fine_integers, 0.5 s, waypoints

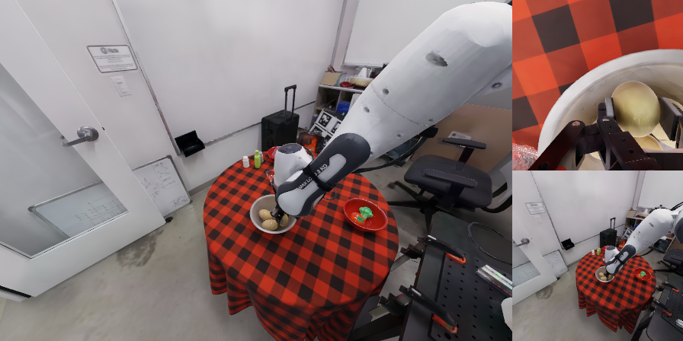R 601 101 55, 0 0 -100, 3 100 0, 44. Camera 364 440 643, 59 -51 -63, -68 -73 -5
60118,10089,5548,-395,-31394,-28,4361

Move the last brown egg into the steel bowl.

59986,10088,5803,-392,-31356,45,6106
